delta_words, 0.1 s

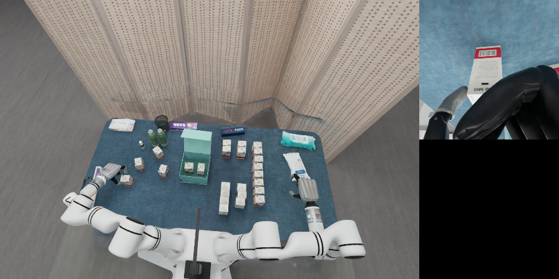R 404 1054 358, -55 73 40, 6 -45 89, 56, tips -23 90 129, -32 141 135, -30 88 80, -45 93 66, -61 88 57. L -499 1235 463, 45 89 -10, 17 3 98, 55, tips -4 83 134, 11 134 144, 18 90 83, 33 90 74, 51 91 69. Camera 1317, 0 86 51, 100 0 0

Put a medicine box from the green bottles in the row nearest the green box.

R right 0 tipaway 0 open 1t500500500i500500500 L right 3 down 4 near 1 cw 1 close 5t500500500i500500500
